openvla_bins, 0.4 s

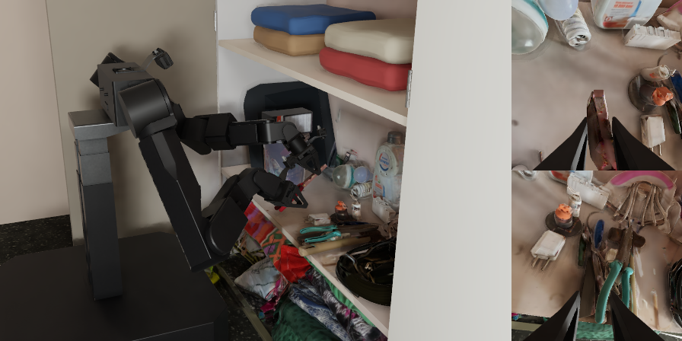R 131 97 1754, 79 45 41, 46 0 -89, 30. L 199 2 1997, 60 77 20, 20 9 -97, 24. Camera 802, 0 -94 -34

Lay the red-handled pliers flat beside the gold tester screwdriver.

171 141 120 154 128 178 77 135 157 156 156 127 174 0
